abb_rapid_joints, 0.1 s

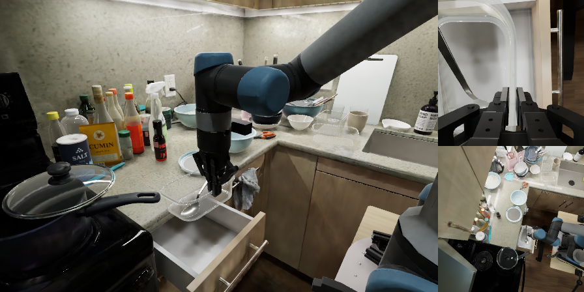R joints -191 -90 129 -128 -90 84, 421 58 101, 0 0 -100, -100 8 0, 7. Camera 103 429 420, 58 -71 -39, -77 -63 0
MoveAbsJ [-190.6,-90.4,128.6,-128.0,-89.8,83.7], vmax, fine, tool0;
g_MoveTo 7.0;

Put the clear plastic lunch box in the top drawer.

MoveAbsJ [-191.2,-92.7,132.2,-129.2,-89.8,77.6], vmax, fine, tool0;
g_MoveTo 0.2;
